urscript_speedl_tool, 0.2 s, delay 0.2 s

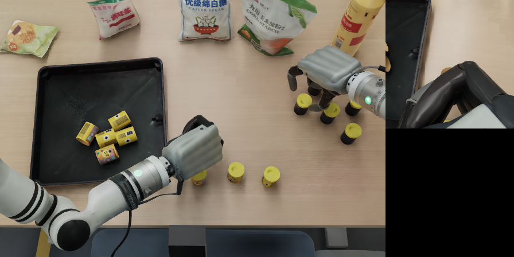R 200 798 407, -38 90 -21, -59 -6 80, 43, tips -21 90 126, -35 126 145, -32 75 86, -48 77 74, -62 75 62. L -23 802 326, -9 79 60, 99 -1 16, 27, tips 2 94 119, 20 121 143, 21 76 82, 37 80 72, 54 79 61. Camera 867, -3 92 39, 100 3 0

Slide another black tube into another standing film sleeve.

speedl(in_tool([-0.007, -0.001, -0.002, 0.00, 0.00, 0.00]), a=5) # right
rq_move(131) # right
set_thumb([0.000, 0.000, 0.000]) # right
set_index([0.000, 0.000, 0.000]) # right
set_middle([0.000, 0.000, 0.000]) # right
set_ring([0.000, 0.000, 0.000]) # right
set_little([0.000, 0.000, 0.000]) # right
speedl(in_tool([-0.008, 0.005, 0.003, 0.01, 0.03, 0.02]), a=5) # left
rq_move(194) # left
set_thumb([0.000, 0.000, 0.000]) # left
set_index([0.000, 0.000, 0.000]) # left
set_middle([0.000, 0.000, 0.000]) # left
set_ring([0.000, 0.000, 0.000]) # left
set_little([0.000, 0.000, 0.000]) # left
